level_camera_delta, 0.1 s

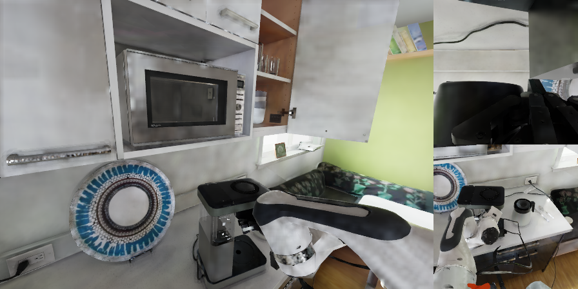R 107 423 571, -51 51 69, -80 0 -60, 1. Camera 647, 1 21 98, 100 -3 0

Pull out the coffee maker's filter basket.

R522498509500500501501
